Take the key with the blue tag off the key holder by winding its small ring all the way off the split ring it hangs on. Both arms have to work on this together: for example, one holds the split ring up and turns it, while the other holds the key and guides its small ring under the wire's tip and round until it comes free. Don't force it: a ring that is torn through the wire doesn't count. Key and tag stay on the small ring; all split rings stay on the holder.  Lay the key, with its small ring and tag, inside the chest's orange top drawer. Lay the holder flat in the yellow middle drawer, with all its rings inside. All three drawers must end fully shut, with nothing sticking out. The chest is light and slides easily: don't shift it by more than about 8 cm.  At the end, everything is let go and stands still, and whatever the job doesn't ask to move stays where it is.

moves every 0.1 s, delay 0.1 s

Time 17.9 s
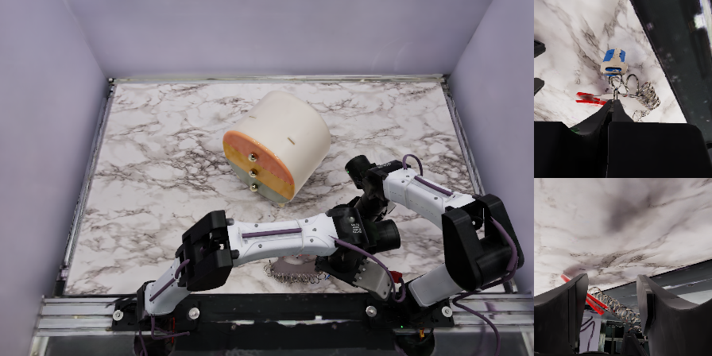C560 R545729330479597484566502425047 L536718312512599496451503413002

R501497496497501500500 L503501502
R500498498 L502501501
hold
hold
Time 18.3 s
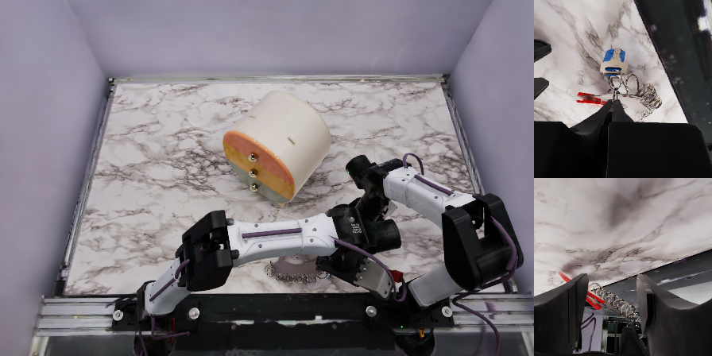C560 R545729329479596481565499424047 L536718312513599497451504413002

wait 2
L498501499
L498501499
L498501499
L498501499
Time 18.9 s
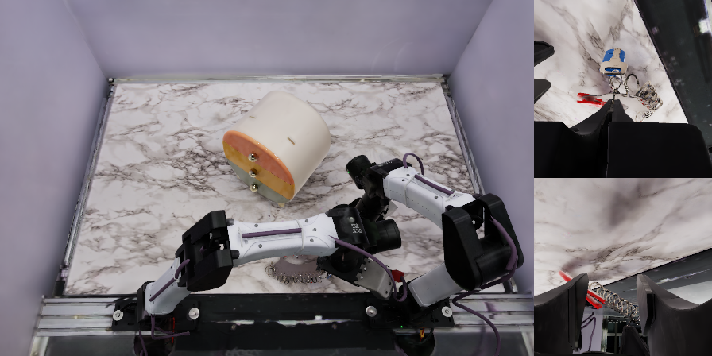C560 R545728329479596481565499424047 L537718312514599497451504413002

hold
hold
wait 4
L499503499501500500499
L499507499
